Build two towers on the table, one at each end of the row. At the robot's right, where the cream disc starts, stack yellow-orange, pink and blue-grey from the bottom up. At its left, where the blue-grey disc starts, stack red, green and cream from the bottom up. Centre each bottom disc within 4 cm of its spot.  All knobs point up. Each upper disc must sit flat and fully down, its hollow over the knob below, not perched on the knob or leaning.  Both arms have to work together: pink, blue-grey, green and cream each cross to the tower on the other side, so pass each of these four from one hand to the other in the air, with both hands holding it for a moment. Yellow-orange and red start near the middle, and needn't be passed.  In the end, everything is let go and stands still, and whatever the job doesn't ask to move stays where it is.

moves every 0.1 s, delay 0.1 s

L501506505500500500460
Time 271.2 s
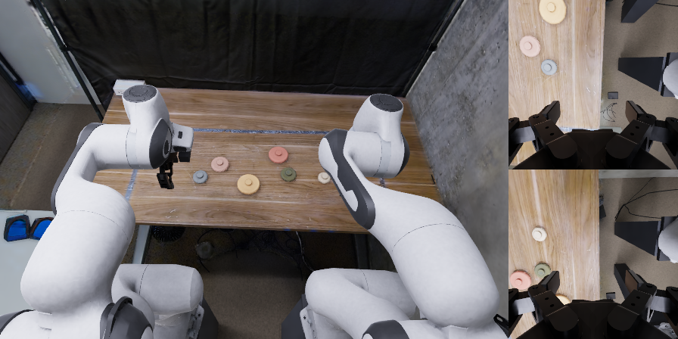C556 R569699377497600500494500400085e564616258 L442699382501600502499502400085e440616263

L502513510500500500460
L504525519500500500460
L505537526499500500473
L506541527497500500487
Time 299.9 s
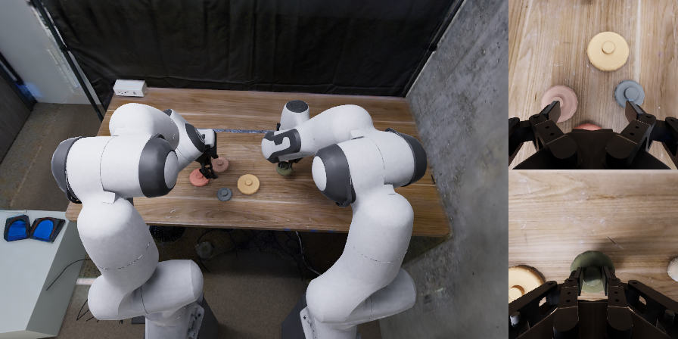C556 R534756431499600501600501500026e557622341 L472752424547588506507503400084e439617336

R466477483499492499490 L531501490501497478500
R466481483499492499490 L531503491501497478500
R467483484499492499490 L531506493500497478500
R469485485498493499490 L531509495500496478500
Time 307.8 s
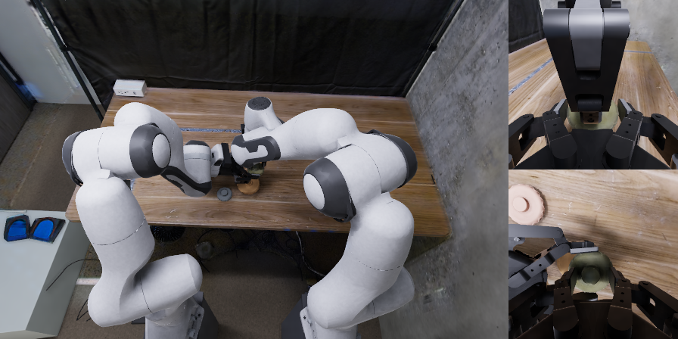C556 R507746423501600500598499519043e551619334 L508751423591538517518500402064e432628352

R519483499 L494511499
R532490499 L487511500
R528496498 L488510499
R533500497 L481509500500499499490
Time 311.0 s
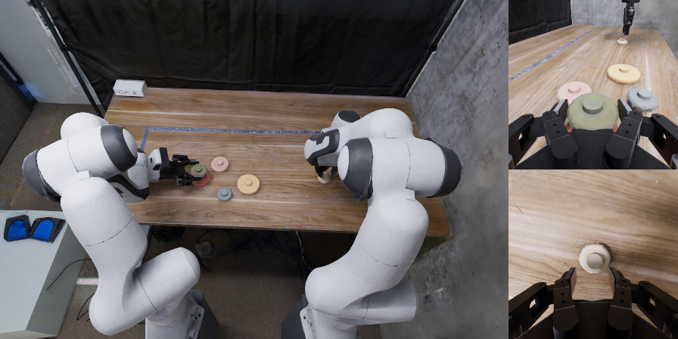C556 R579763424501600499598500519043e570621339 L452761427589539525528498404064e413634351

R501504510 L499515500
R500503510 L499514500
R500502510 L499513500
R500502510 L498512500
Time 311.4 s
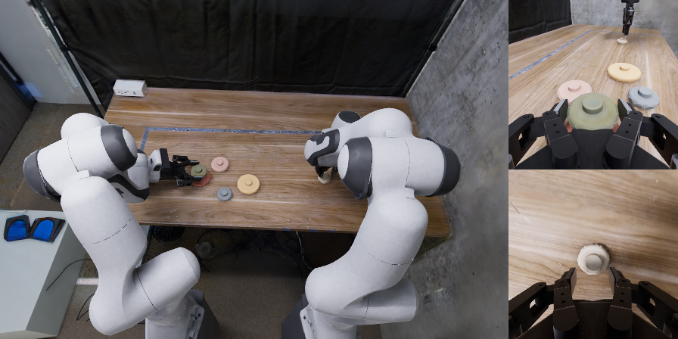C556 R579763424500600499598500519043e570621340 L451762427589539525528499404064e412635352

R500502508 L499509501
R500503506 L500504501
R500502503
L502497501
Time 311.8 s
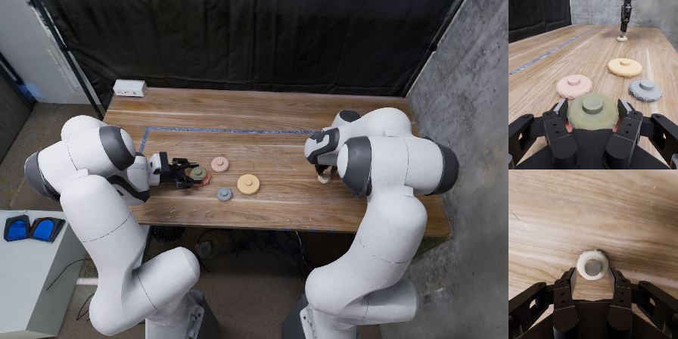C556 R579764426500600500598500518043e570622341 L451766427589537526528500404064e410638354

L502496500
L501496499
L500497499
L499497499
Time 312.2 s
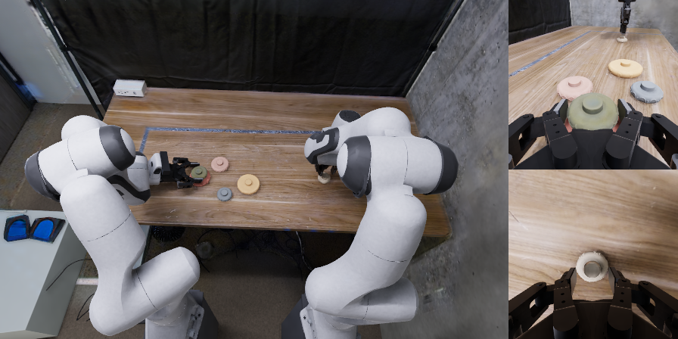C556 R579764427500600500598500518043e570622342 L451765427589537526528500404064e410638354

L499498498
L500498498
L500498498
L500498498
L500498498
L500498498
L500498498
L501499498
L501500498
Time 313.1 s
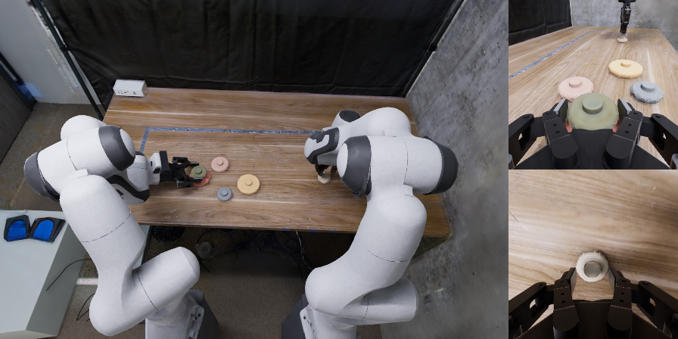C556 R579764427500600500598500518043e570622342 L451765427589537526528501404064e410638354

hold
hold
hold
hold
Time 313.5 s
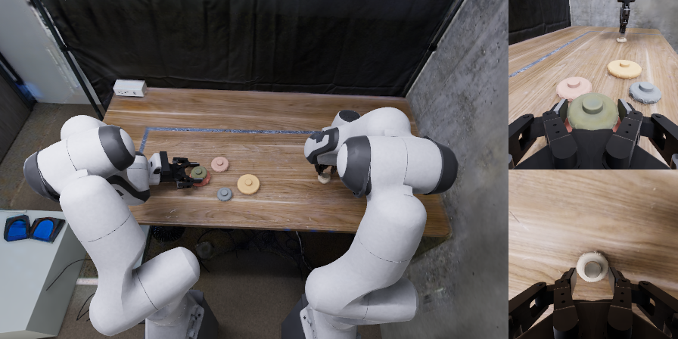C556 R579764427500600500598500518043e570622342 L451765427589537526528500404064e410637353

hold
R500500498
R499500498
R499501498 L499500502
R499501498 L499500502
R500502498 L499500502
R500503499 L499501502
R500504500 L499502502
R500505500 L499502502
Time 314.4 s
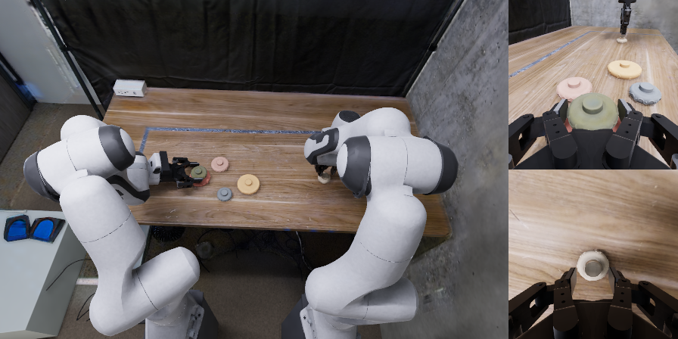C556 R579764426500600500598500518043e570622342 L451764427589537526528500404064e410637353

R500507501 L499503502
R500509501 L500504502
R501512502 L500505502
R501514503 L500506501
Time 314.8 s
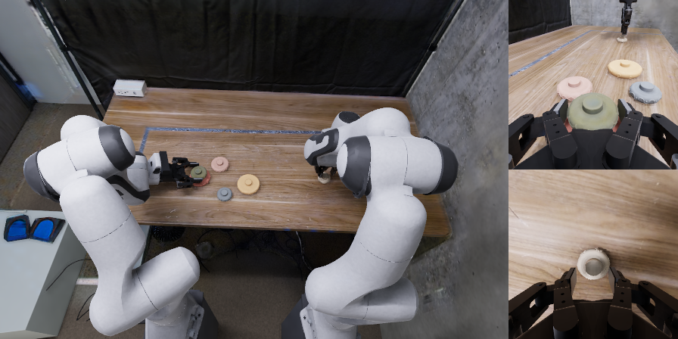C556 R578765425500600500598500518043e570622342 L451765427589537526528500404064e410637353

R501515504 L500507501
R501517505 L500507501
R501517505 L501510501
R501516505 L501513501
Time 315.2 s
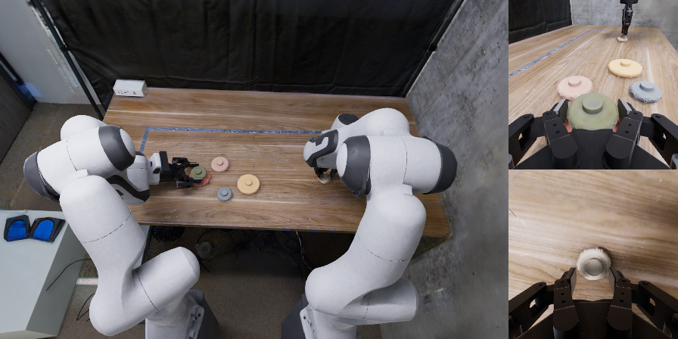C556 R578767425500600500598500518043e570623342 L451765427589538526528500404064e410637353

R501515505 L501515501
R501512506 L501514501
R501510506 L501513502
R501509506 L501512502
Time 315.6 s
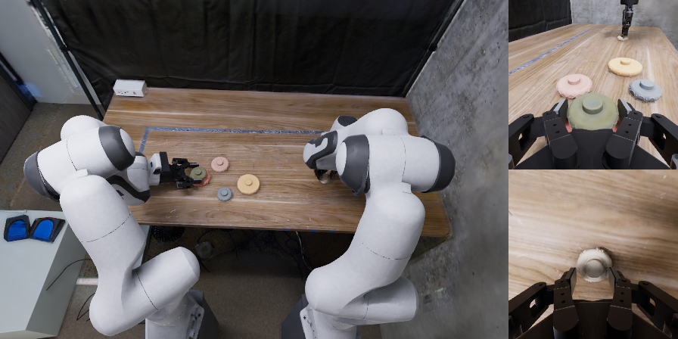C556 R578768424500600500598500518043e570624344 L451766426589538526528499404064e410638354

R501508506 L501511503
R501508506 L501510503
R501508506 L501510503
R501506506 L501509503
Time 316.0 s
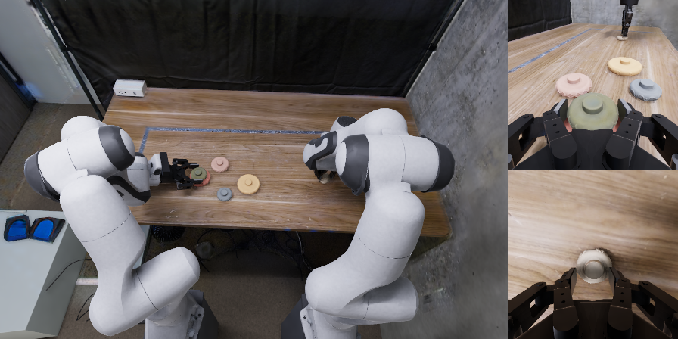C556 R578769425500600500598500518043e571624344 L451767427589538526528499404064e409638354

R501504505 L501508503
R500502504 L501505502
R499501502 L500502501
L500502501
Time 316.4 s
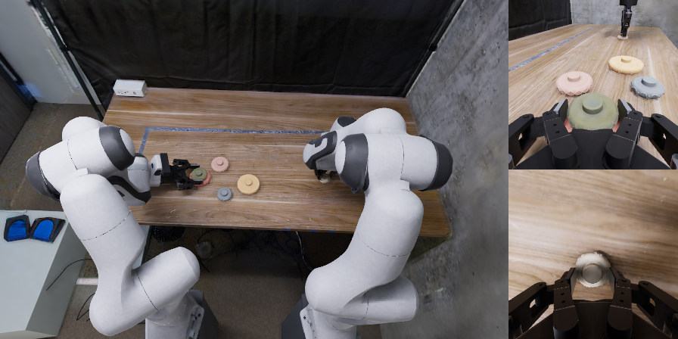C556 R579770426500600500598500518043e571625345 L451768427589537526528500404064e409640355

L500502501
L500502501
R499501501499500500460 L500500500500499501516
R499500501499500500460 L500497499500499501516
R499500500499500500460 L500497499500499501521
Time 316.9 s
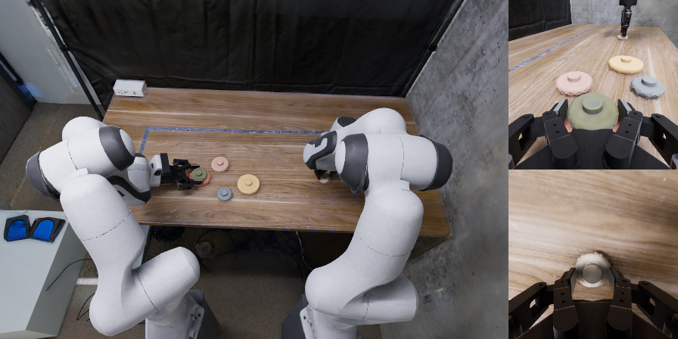C556 R579769427500600501598500518030e571625345 L451768427589537526528500404066e409640355

R499504497499500500470 L500497499500499501518
R499504495499500500475 L499497499500499501506
R499504495499500500475 L499497499
R499504496499500500475 L500497499
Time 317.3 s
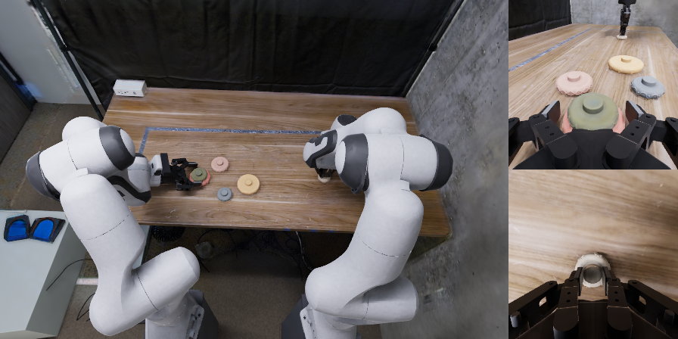C556 R579769427500600501598500518025e571625345 L451768427589538526528500404085e409639355

R499504495 L500496499
R499504495 L500496499
R499504495 L500496499
R499504495 L500496499
R499504495 L500496499
R499496495 L498490498
R499489495 L495483497
R491474495 L496473495500500500494
R483460495 L498464494499500499494
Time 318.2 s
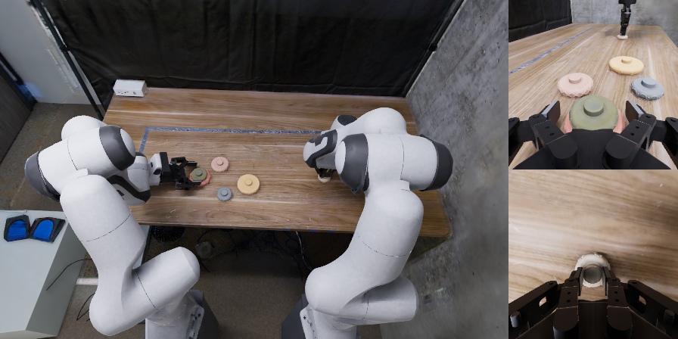C556 R579769427500600501598500518025e570624344 L450765427588539527528502404085e411636353

R470455495 L508464492498500498494
R461454494 L517467490498501498500
R456458492 L524473489498502498500
R454466489 L534480489498502497500
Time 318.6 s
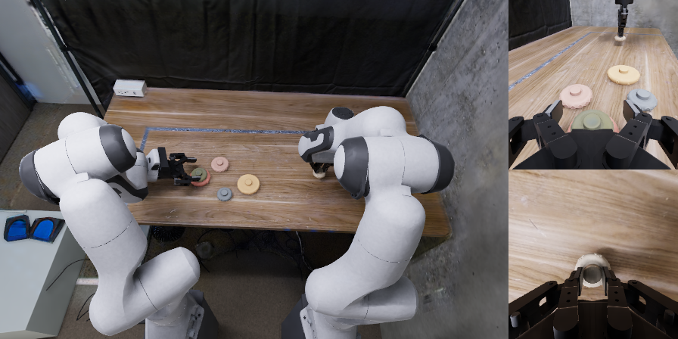C556 R569760429499600500598501519025e568621341 L452756426588539526527502404078e414630349

R455473487 L541485490498502497500
R456478486 L545490490497502498500
R472482486 L532494493498501499500
R473483486 L532497494498501499500
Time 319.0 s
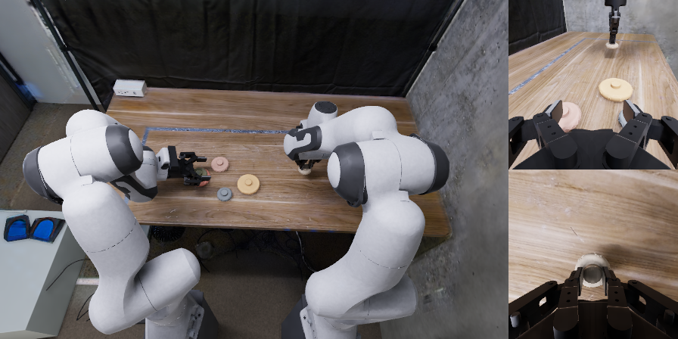C556 R553756428498600500598502519025e564620338 L465752423590538524525501403078e419627347

R471483487 L533497495498501499500
R464482488499501497490 L538498495499502499500
R473482489499500497490 L529498496
R471481491500500497490 L532498497
